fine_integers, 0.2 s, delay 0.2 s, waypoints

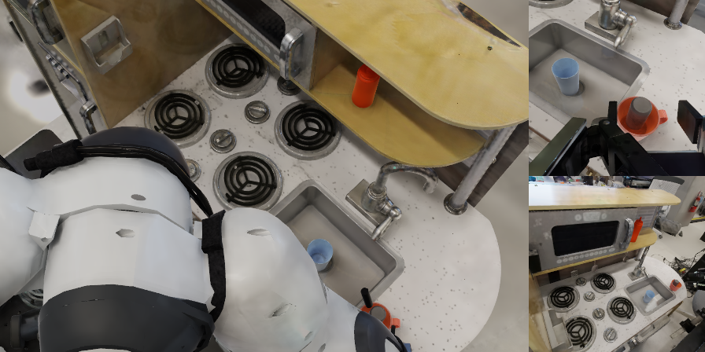R 507 -308 113, 71 40 -58, 55 -83 11, 58. Camera 229 -361 1155, 29 32 -90, 74 -67 0
50675,-30824,11314,-25139,-8415,-13443,5823

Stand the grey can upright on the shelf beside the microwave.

50645,-31529,9933,-24945,-6719,-13016,5807
